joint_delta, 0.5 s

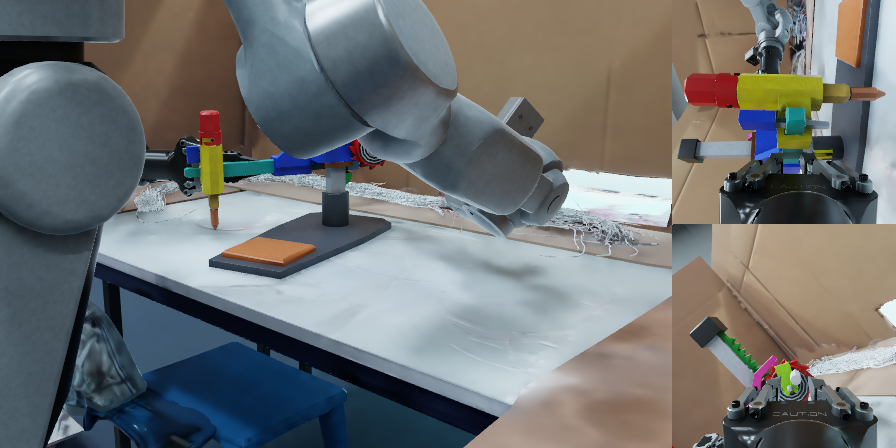R joints -47 64 9 66 54 -16 -58, 525 -57 147, 45 89 1, 66 -32 -68, 33. L joints 40 -35 43 -75 57 -16 -55, 417 139 101, 55 -83 1, 4 2 -100, 20. Camera -270 -672 272, 71 66 -24, 68 -73 1

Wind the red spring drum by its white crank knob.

R507513496495497502513467 L500500500500500500500480
